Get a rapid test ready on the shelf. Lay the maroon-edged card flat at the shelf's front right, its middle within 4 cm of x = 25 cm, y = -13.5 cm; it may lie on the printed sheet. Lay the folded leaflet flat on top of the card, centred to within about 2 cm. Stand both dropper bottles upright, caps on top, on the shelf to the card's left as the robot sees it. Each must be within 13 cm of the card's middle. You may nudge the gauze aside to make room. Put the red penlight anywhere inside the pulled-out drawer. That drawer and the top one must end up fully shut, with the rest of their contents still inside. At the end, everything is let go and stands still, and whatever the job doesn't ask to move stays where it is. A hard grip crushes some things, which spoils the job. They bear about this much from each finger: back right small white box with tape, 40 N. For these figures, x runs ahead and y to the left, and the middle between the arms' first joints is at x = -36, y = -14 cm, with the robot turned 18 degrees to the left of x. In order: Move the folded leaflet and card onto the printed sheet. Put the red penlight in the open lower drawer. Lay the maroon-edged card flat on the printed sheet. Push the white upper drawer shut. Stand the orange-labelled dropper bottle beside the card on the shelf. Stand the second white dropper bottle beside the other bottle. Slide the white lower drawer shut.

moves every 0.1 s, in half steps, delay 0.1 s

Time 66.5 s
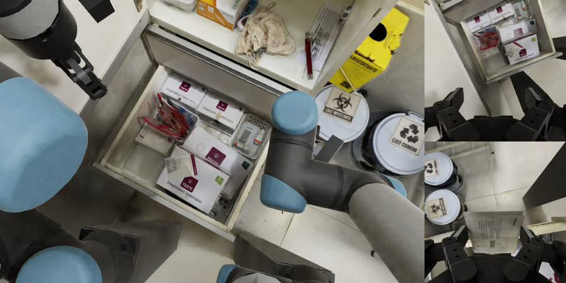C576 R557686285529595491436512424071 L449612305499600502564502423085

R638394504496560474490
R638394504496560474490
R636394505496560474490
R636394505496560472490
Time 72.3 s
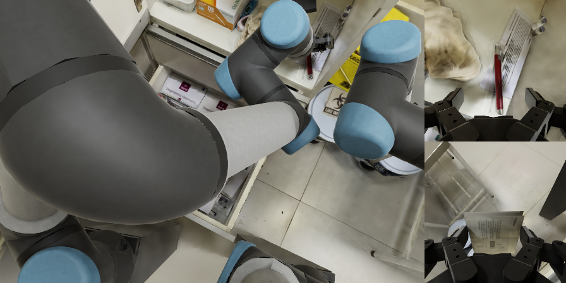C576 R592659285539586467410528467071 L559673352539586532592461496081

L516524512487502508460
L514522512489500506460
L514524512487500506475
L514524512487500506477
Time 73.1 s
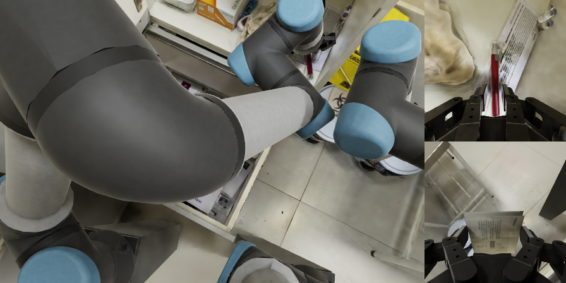C576 R592659285539586467410528467071 L563678354534591523594465498022

L509524509491500505500
L507524507494500503500
L505526505
L505526503
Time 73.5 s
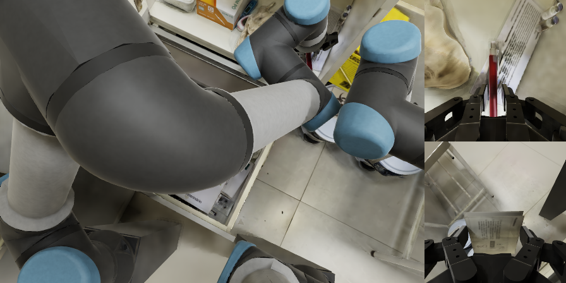C576 R592659285539586467410528467071 L565681355532593520594467499022

L505524503
L504520501
L504516501
L504516501
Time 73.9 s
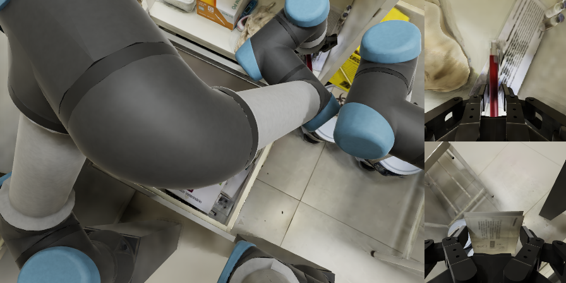C576 R592659285539586467410528467071 L565683355532593519595467500022

L504514499
L504514499
L504514499
L504514499
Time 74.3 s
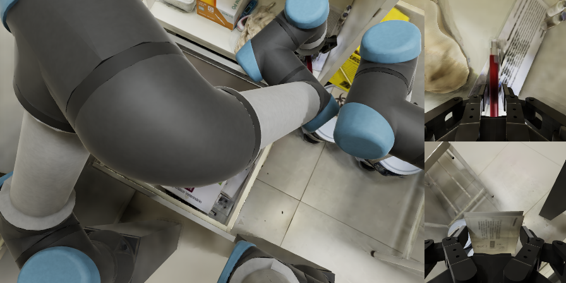C576 R592659285539586467410528467071 L566685356532593519594467500022

L504514499
L504518499
L500500500
L500500500500500500500
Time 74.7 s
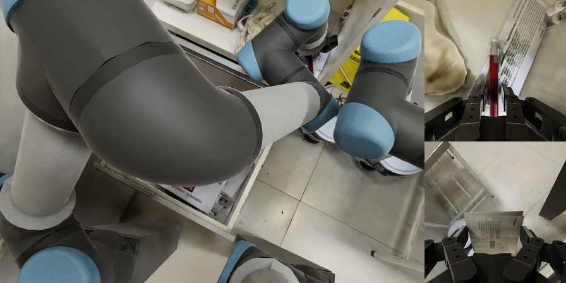C576 R593659285539586467410528467071 L567685356533592520594467500022

L498498498
hold
L498500498500500500478
L498500498500500500478
L498500498500500500478
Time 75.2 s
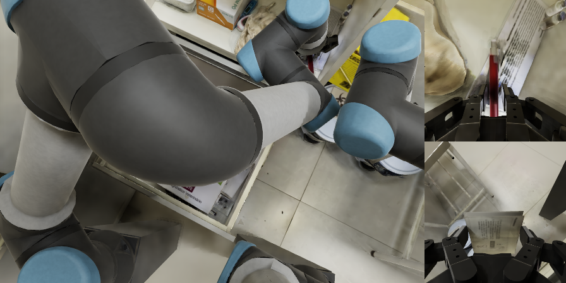C576 R593659285539586467410528467071 L567685356533592520594467500022

hold
L494486499500500500486
L488470500500500500487
L477450481508500497487
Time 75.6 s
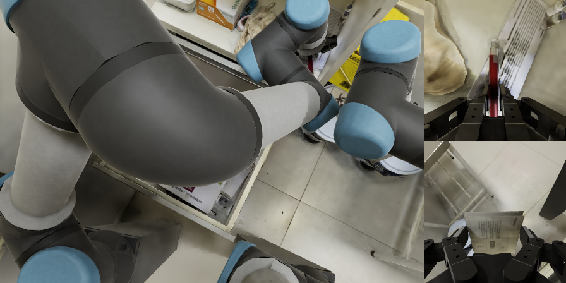C576 R593659285539586467410528467071 L567684356533592520594467500013

L467434464513500492487
L456424448521500489490
L452416436524500486490
L462434449521500489490
